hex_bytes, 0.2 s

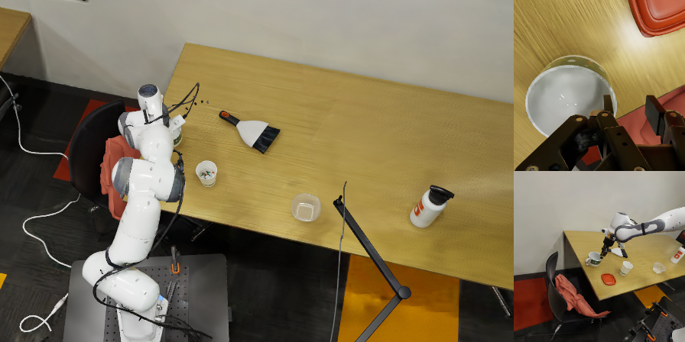R -415 1780 1066, -5 100 2, -71 -2 -70, 38. Camera 1928, 0 89 45, 100 0 0

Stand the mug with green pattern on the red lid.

7B38038117EC8347E5907
